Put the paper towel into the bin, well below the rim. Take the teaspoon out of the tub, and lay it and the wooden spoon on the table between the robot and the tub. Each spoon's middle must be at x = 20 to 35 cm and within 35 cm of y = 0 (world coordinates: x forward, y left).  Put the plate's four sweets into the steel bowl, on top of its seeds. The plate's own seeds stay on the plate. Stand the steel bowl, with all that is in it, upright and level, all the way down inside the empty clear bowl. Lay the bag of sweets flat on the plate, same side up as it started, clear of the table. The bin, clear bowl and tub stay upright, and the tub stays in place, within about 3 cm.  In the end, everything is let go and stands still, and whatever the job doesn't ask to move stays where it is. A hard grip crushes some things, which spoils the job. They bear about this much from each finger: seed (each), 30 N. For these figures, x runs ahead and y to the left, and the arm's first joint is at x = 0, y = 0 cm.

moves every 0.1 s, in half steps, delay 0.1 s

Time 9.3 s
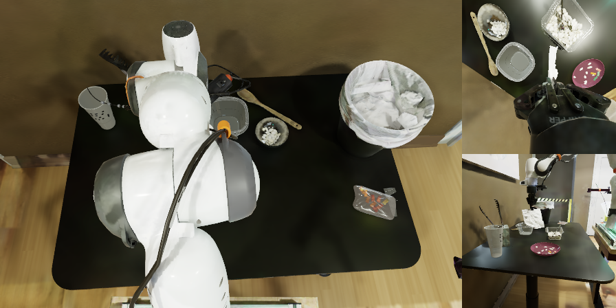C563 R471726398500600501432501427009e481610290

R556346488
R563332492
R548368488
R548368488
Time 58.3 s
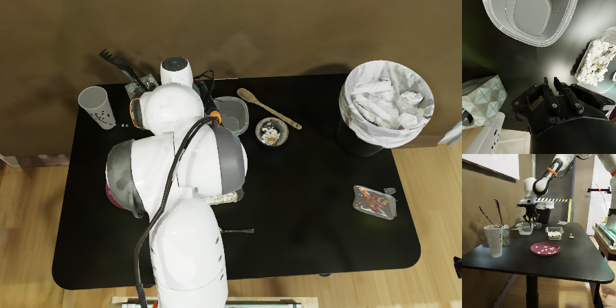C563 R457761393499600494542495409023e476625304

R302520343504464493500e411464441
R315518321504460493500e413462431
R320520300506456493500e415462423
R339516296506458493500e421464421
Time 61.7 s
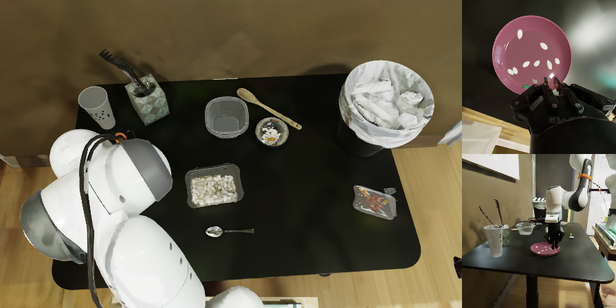C563 R412780346505600496564494423023e450623293

R488532508
R488526510
R488520510
R488518510
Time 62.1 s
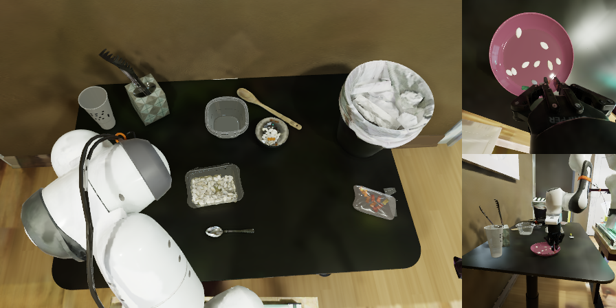C563 R412782346505600496564494423023e450624294

R488518508
R488518508
R490516506
R493514505
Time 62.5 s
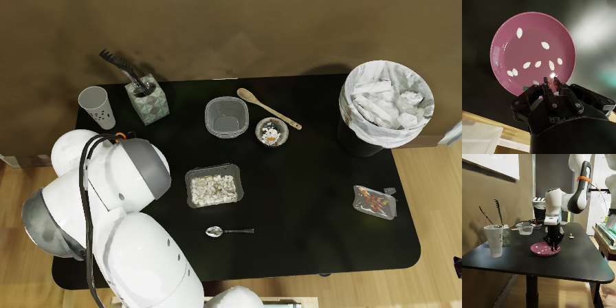C563 R411783347505600496562494422023e449625294

R494508501
R496502499
hold
R499498496
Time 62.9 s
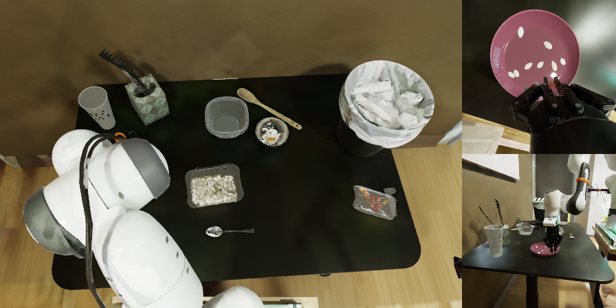C563 R411784348504600495562494422023e449627295

R499498496
R499498496
R501498496
hold
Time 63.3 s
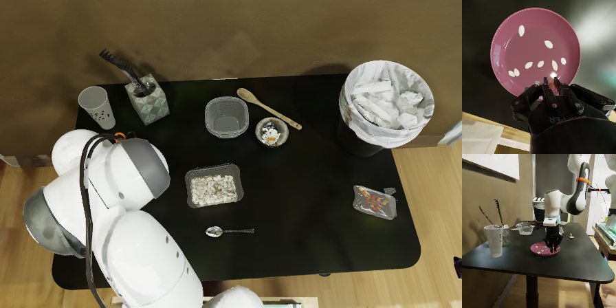C563 R410784347504600495563494422023e449627295

R502498498
R502498498
R502498498
R502498498498500498477
R504498499498500498477
R502498498498500498480
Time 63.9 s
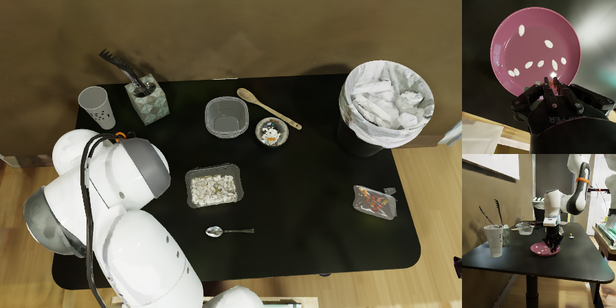C563 R410784347504600495563494423015e449627295

R502498500500500500490
R502498500500500500492
R502498500500500500492
R502478500500500500492
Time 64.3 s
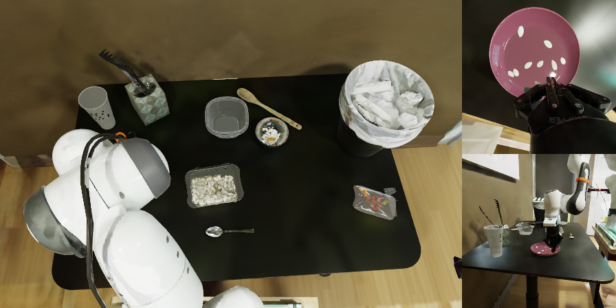C563 R410784347504600494563493423009e449626295

R500458500
R500426500
R500398500
R503374497
R504362491
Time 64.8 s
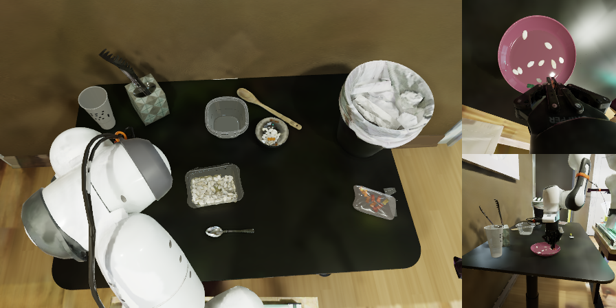C563 R410777349505600494563493423009e451623293

R508394483
R511432480
R513468478
R513490480
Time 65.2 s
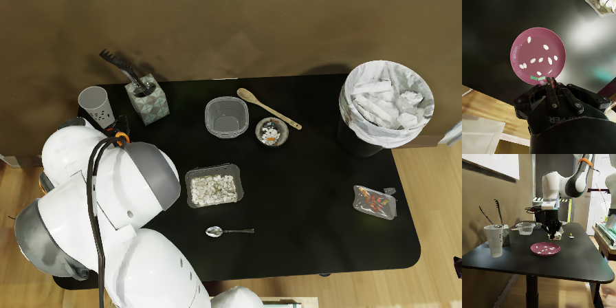C563 R409762349505600495563493423009e455614286

R509498486
R504496491
R500492498
R498490502
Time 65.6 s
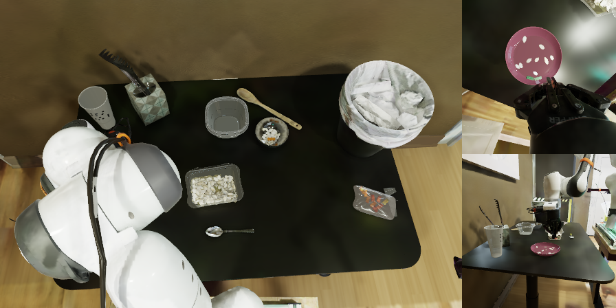C563 R411763347505600493563491423009e456613285

R497492503
R497496503
hold
R498504502
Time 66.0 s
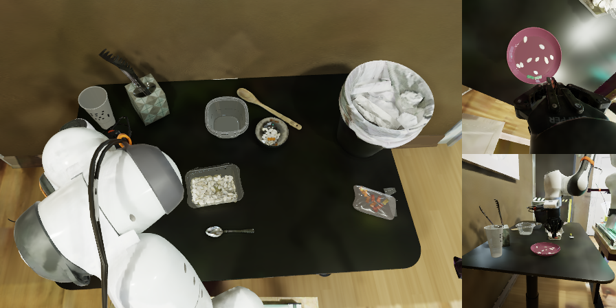C563 R411761347504600494563493423009e456612284

R498504502
R498504502
R500504502
R500504502
R500504502
R500504502
R500504502
R508504518500508500492e500506508
R536500559502526500492e513512523
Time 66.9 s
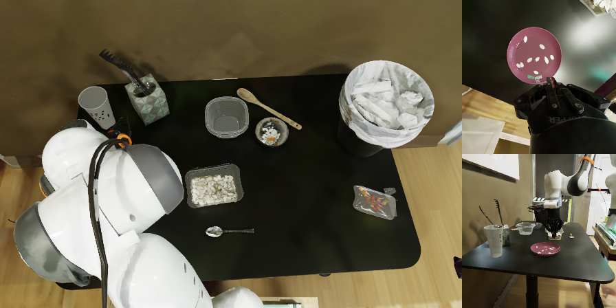C563 R411761347504600494563493422009e457612285

R584498619502552498492e531522546
R646494682504584499492e554534571
R715494729503610497492e578548591
R673500672501586496492e559544573
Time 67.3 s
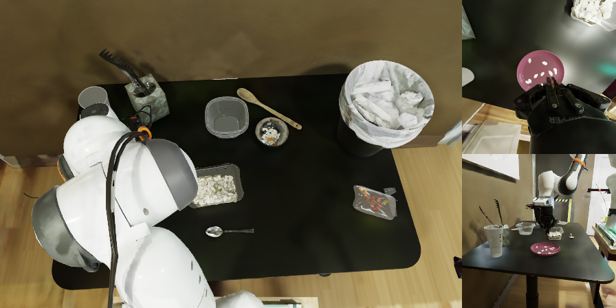C563 R429759368501600497534497406009e464614291

R713500675499598496492e575552576
R755498668498614498492e592560576
R695500626497590497492e569550559
R757496623498600498492e594558558
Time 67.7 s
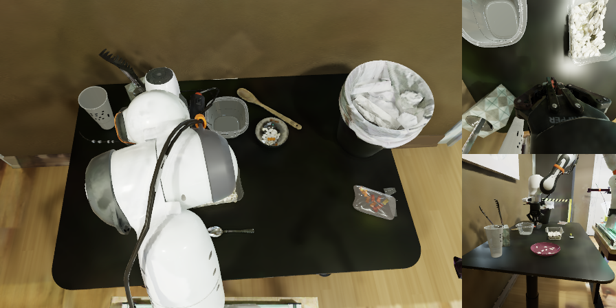C563 R461757390500600499491499400009e476619299

R796496605498612498492e609562551
R723500575497588497492e581552541
R749498558496590499492e593556535
R744498536496590499492e590556526
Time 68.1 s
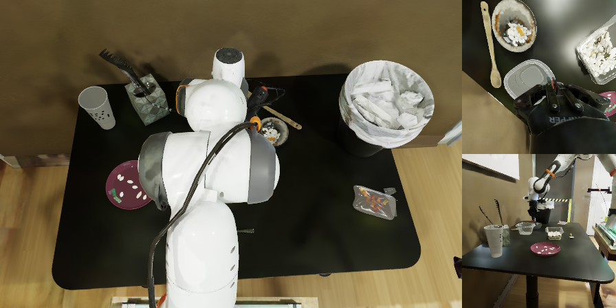C563 R503755404500600501445501416009e492624304

R732498524496584499492e585554521
R680500512496564499492e566546515
R598506510496540499492e538536515
R528508510494522499492
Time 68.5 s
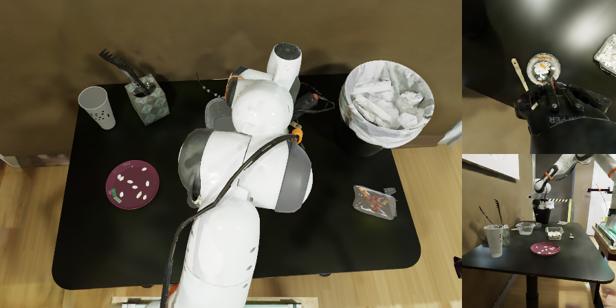C563 R538753405500600502418501442009e505629306

R489510514494512499492
R479508512494508499492
R486506507494506499492
R493506505494506499492
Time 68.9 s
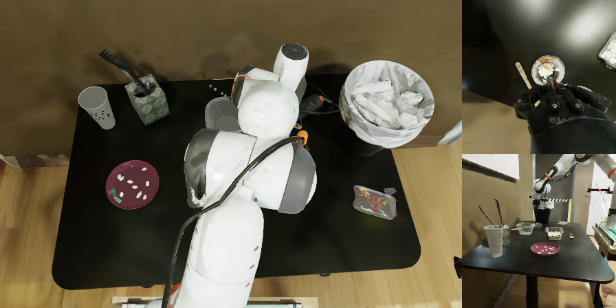C563 R540754407499600503416501446009e507631306

R499504504494504499492
R504504501
R506504499
R507502497
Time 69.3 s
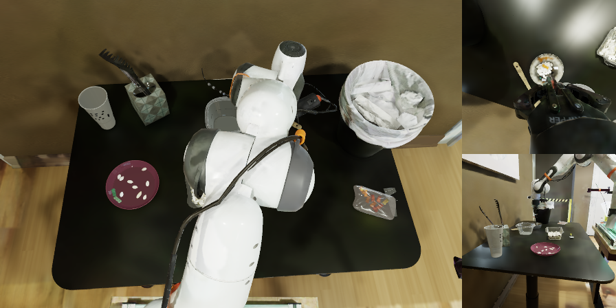C563 R538754407498600501414499448009e506632307

R507500497
R505498497
R502498498
hold
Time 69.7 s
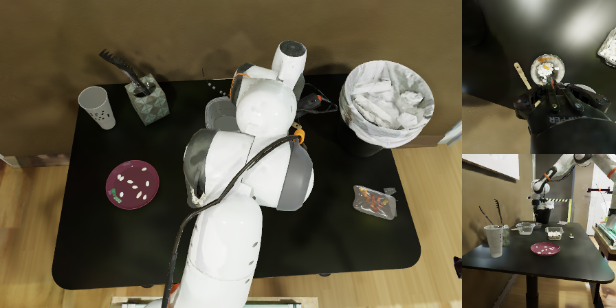C563 R539754407499600500414499448009e506633307

hold
hold
hold
hold
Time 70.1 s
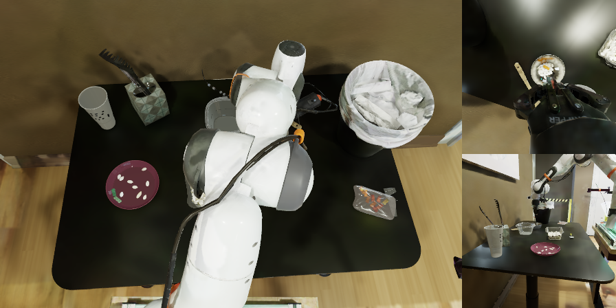C563 R539754407500600500414500448009e506633308

R506550499e507526514
R513646495e525582536
R516694491e533612546
R516668500e532600540
R512608511
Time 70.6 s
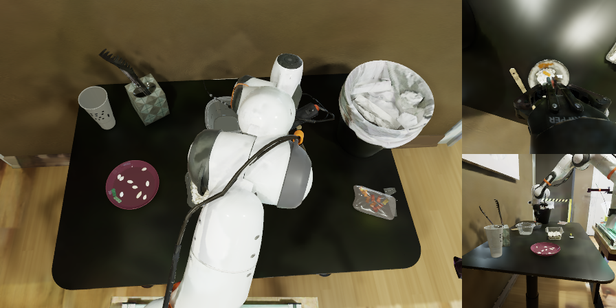C563 R541774403501600497415499448009e508640311

R507542522508502502492
R502498527508502502492
R501484525508502502492
R498488516507500504492
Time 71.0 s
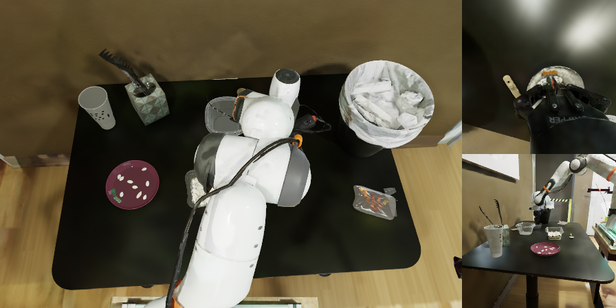C563 R542780405501600498414500448009e509648314

R497496505
hold
R499500496
R497502493
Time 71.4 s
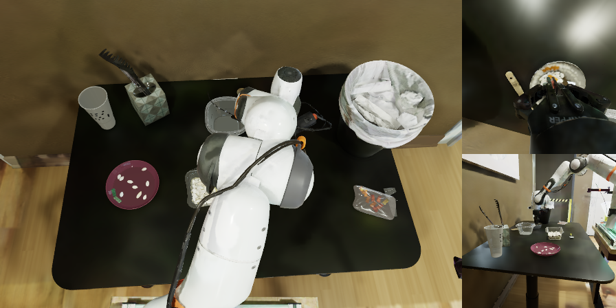C563 R542779407500600500414500449009e510648314

R495502493
R495500493
R497498495
R501496496
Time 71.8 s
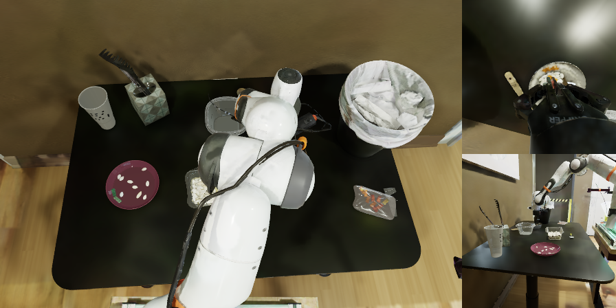C563 R541780406500600500414500449009e511647313

R501494496
R500494498
R500496498
hold
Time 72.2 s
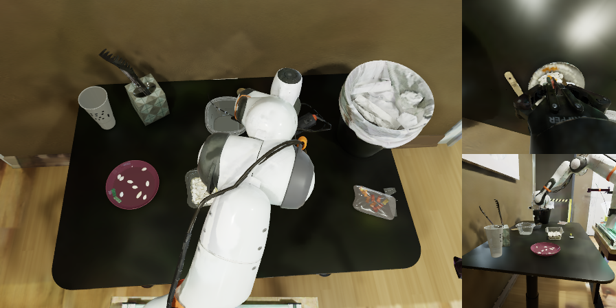C563 R541779406500600500414500448009e511647313

hold
hold
hold
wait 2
R502502500498500498514
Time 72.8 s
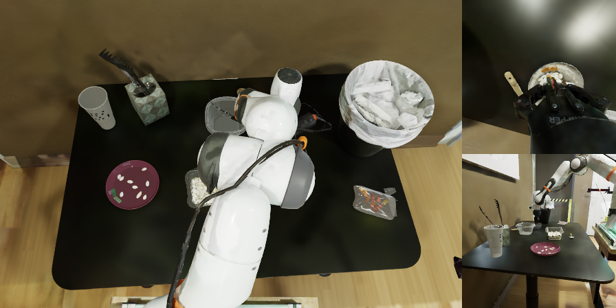C563 R541779406500600500415500448009e511647313

R502502500498500498512
R502502500498502498511
hold
R500466502
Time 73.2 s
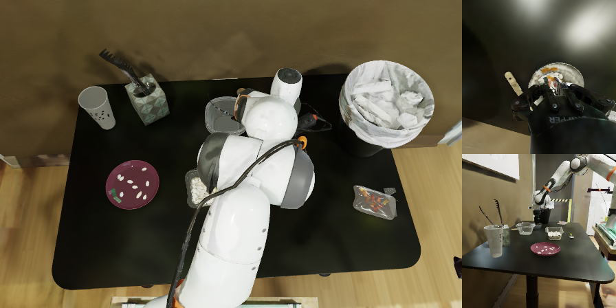C563 R541779406500600500415500448020e510646313

R500432502
R498386500
R497352493
R495334487
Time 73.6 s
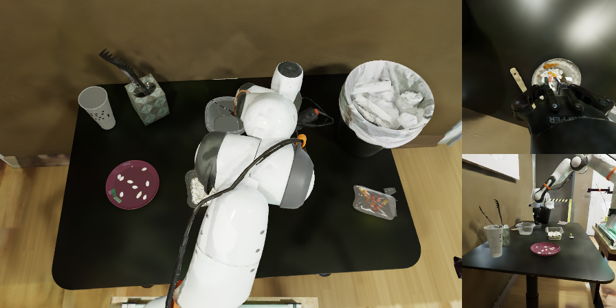C563 R542771408501600501415502448020e509642312

R494330480
R493382478
R491434477
R492482480
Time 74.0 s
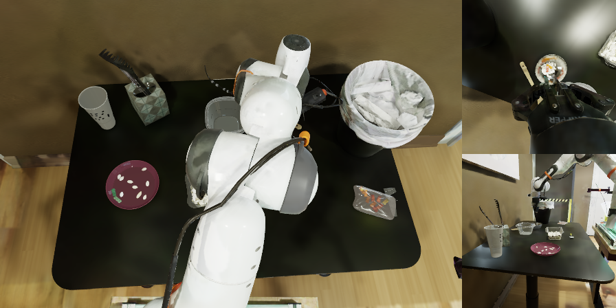C563 R542748408501600502415502448020e507631306

R494506482
R494512488
R497506493
hold
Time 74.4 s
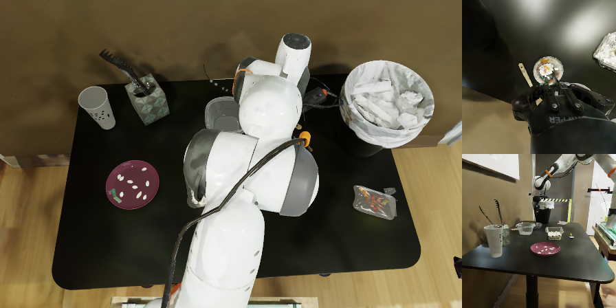C563 R542747406501600500415501448020e507628304

hold
hold
R485502505e496500501
R442508512e480500506
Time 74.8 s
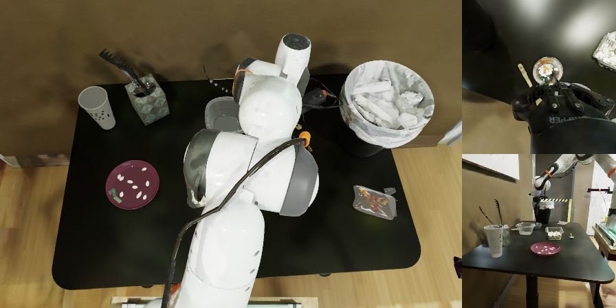C563 R541747406500600500414500449020e506628304

R379518520502502502500e459498511
R304530524502504502500e431494513
R236542518502506502500e407492514
R294532513503506503500e426492508
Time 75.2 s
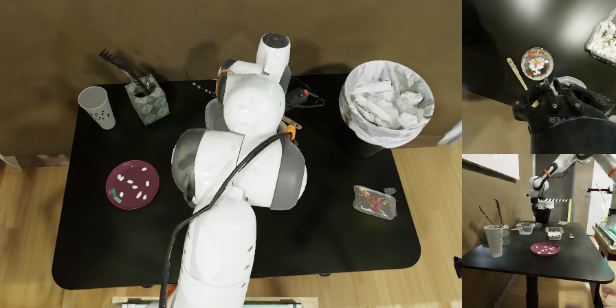C563 R523750408500600498413499450020e500628306

R267534495503506503500e416488502
R240538470505510503500e407486493
R190544439505512505500e387482483
R261532442505508505500e414482483
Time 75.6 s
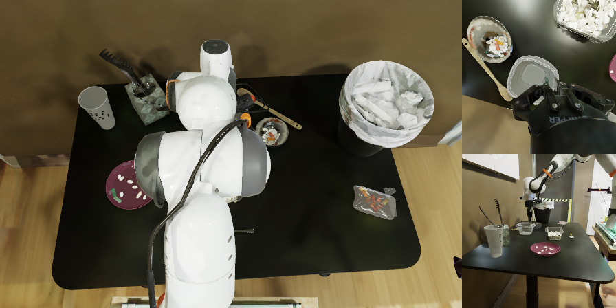C563 R477758407499600498411498454020e484628307

R249530415503510505500e406478473
R250526389503512505500e406476462
R234530354503514507500e398474452
R305518384503510505500e427478459
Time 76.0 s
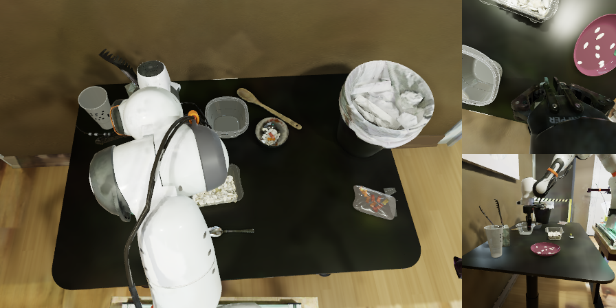C563 R441763394498600498410498457020e469627305

R318516371501510504500e430478456
R343514368501510506500e439478453
R355512363501510506500e443478452
R373510371501508506500e451480454
